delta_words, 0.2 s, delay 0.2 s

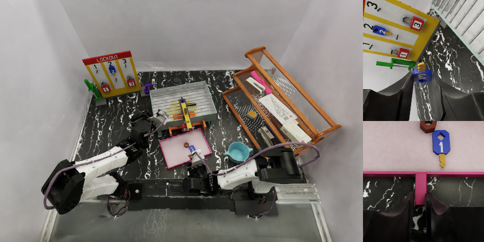R 38 939 307, -29 50 82, 94 0 34, 16. L -210 783 510, -4 20 98, 52 84 -15, 27. Camera 962, -2 86 52, 100 2 0

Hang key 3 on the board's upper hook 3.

R left 8 up 1 near 4 ccw 3 close 16 L left 8 up 36 away 56 tipnear 2 ccw 2 tipleft 19 close 27
